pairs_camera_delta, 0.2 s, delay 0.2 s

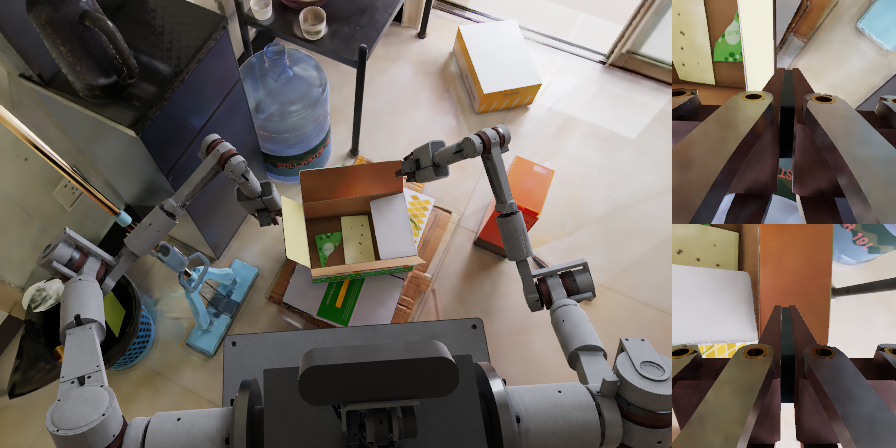R 170 -132 1346, -34 8 94, -12 -99 4, 0. L -156 -11 1323, 13 32 94, -98 17 8, 0. Camera 1503, -1 -41 -91

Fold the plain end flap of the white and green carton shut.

R: position x=+0 y=+0 z=+0 rotation rx=-0.1 ry=+0.1 rz=+0.0 | L: position x=+4 y=+19 z=+40 rotation rx=-0.3 ry=-0.6 rz=+0.3
